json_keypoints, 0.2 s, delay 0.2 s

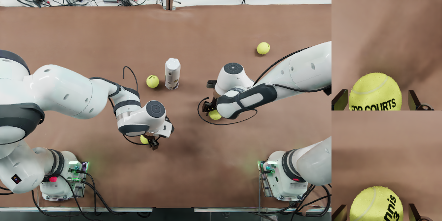R 256 -231 27, -21 -1 -98, 1 -100 0, 83. L 126 122 27, -11 17 -98, -86 -50 1, 83. Camera -72 20 1047, 32 1 -95, 0 -100 -1
{"right": {"points": [281.2, -230.7, 143.9, 255.3, -179.8, 26.4, 256.3, -283.0, 26.9]}, "left": {"points": [139.0, 100.6, 144.3, 81.1, 95.6, 27.3, 170.5, 147.6, 26.5]}}

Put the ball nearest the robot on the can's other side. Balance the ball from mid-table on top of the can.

{"right": {"points": [281.8, -229.9, 143.4, 256.1, -208.3, 26.0, 256.4, -253.0, 26.3]}, "left": {"points": [140.6, 101.7, 145.9, 108.0, 111.6, 28.7, 146.7, 134.1, 28.4]}}
